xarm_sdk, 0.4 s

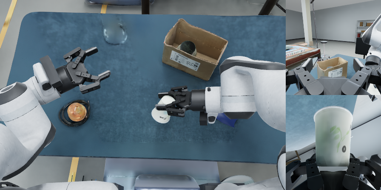R 336 5 188, 8 95 -29, -89 20 41, 50. L 408 195 350, 49 -87 -1, -87 -49 0, 85. Camera 20 60 1041, 37 1 -93, 0 -100 -1
right.set_servo_cartesian([336.0, 4.9, 188.4, 125.2, 59.6, -153.6])
right.set_gripper_position(499)
left.set_servo_cartesian([407.6, 195.4, 350.2, -171.5, -89.6, -69.5])
left.set_gripper_position(850)

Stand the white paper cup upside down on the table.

right.set_servo_cartesian([312.8, 0.3, 129.8, 165.0, 62.8, -107.6])
right.set_gripper_position(500)
left.set_servo_cartesian([407.4, 195.4, 350.2, -173.4, -89.6, -67.5])
